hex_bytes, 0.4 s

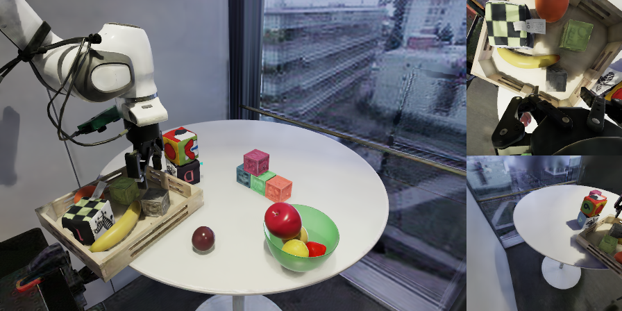R -206 377 572, 0 100 -1, 15 1 99, 85. Camera 483, 0 48 88, 100 0 0

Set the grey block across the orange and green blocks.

7F7810A477F87FF80E0AB
